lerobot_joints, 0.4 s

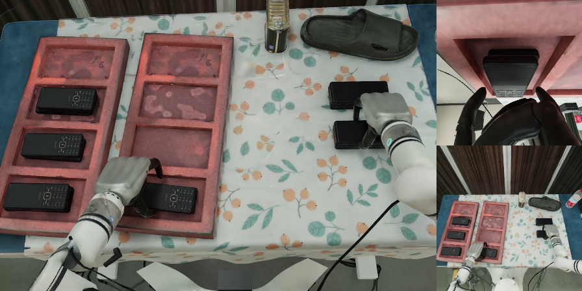R joints 50 -85 0 -88 -24 56 -33, 440 -256 37, 0 53 -85, 100 1 0, 54, tips -36 88 123, -51 132 138, -41 82 79, -53 83 61, -69 81 50. L joints 30 -121 -46 -114 13 25 144, 294 163 54, -7 -66 -74, 99 -11 0, 68, tips 36 84 124, 57 139 138, 53 77 89, 60 78 64, 75 77 52. Camera 1 -3 890, 43 5 -90, 2 -100 -4
{"right_j1.pos": 49.8, "right_j2.pos": -84.8, "right_j3.pos": 0.5, "right_j4.pos": -87.8, "right_j5.pos": -24.0, "right_j6.pos": 56.4, "right_j7.pos": -32.8, "right_grip.pos": 51, "right_thumb_x.pos": -36.5, "right_thumb_y.pos": 87.6, "right_thumb_z.pos": 123.5, "right_index_x.pos": -50.9, "right_index_y.pos": 132.2, "right_index_z.pos": 137.8, "right_middle_x.pos": -41.4, "right_middle_y.pos": 81.7, "right_middle_z.pos": 78.7, "right_ring_x.pos": -52.5, "right_ring_y.pos": 82.9, "right_ring_z.pos": 60.9, "right_little_x.pos": -68.6, "right_little_y.pos": 80.7, "right_little_z.pos": 49.5, "left_j1.pos": 30.4, "left_j2.pos": -121.2, "left_j3.pos": -45.8, "left_j4.pos": -113.9, "left_j5.pos": 12.8, "left_j6.pos": 25.0, "left_j7.pos": 143.9, "left_grip.pos": 65, "left_thumb_x.pos": 35.9, "left_thumb_y.pos": 83.6, "left_thumb_z.pos": 124.3, "left_index_x.pos": 57.3, "left_index_y.pos": 139.0, "left_index_z.pos": 138.2, "left_middle_x.pos": 52.9, "left_middle_y.pos": 77.2, "left_middle_z.pos": 89.2, "left_ring_x.pos": 59.7, "left_ring_y.pos": 77.9, "left_ring_z.pos": 64.3, "left_little_x.pos": 74.7, "left_little_y.pos": 76.8, "left_little_z.pos": 51.9}

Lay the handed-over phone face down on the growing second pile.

{"right_j1.pos": 48.5, "right_j2.pos": -82.3, "right_j3.pos": 1.2, "right_j4.pos": -89.0, "right_j5.pos": -27.1, "right_j6.pos": 54.2, "right_j7.pos": -28.8, "right_grip.pos": 71, "right_thumb_x.pos": -37.2, "right_thumb_y.pos": 85.8, "right_thumb_z.pos": 125.2, "right_index_x.pos": -50.7, "right_index_y.pos": 138.5, "right_index_z.pos": 138.1, "right_middle_x.pos": -41.4, "right_middle_y.pos": 81.8, "right_middle_z.pos": 78.7, "right_ring_x.pos": -52.5, "right_ring_y.pos": 82.9, "right_ring_z.pos": 60.9, "right_little_x.pos": -68.6, "right_little_y.pos": 80.7, "right_little_z.pos": 49.6, "left_j1.pos": 31.1, "left_j2.pos": -123.0, "left_j3.pos": -45.6, "left_j4.pos": -110.0, "left_j5.pos": 14.4, "left_j6.pos": 22.2, "left_j7.pos": 144.0, "left_grip.pos": 40, "left_thumb_x.pos": 34.7, "left_thumb_y.pos": 86.0, "left_thumb_z.pos": 121.9, "left_index_x.pos": 57.5, "left_index_y.pos": 129.9, "left_index_z.pos": 137.7, "left_middle_x.pos": 52.9, "left_middle_y.pos": 77.2, "left_middle_z.pos": 89.2, "left_ring_x.pos": 59.7, "left_ring_y.pos": 77.9, "left_ring_z.pos": 64.3, "left_little_x.pos": 74.6, "left_little_y.pos": 76.8, "left_little_z.pos": 51.8}
